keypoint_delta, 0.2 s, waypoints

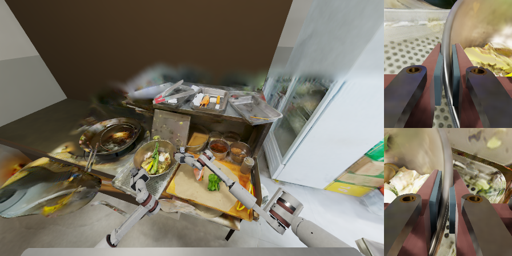R -111 679 586, -43 55 71, 90 30 31, 6. L -324 676 456, -43 54 73, 69 -32 65, 6. Base. Head 0 38. Camera 787, 0 62 78, 100 0 0

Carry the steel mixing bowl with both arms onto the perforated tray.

R500502499470490490528509511 L501503500522489521476509479 B500500500 E500499
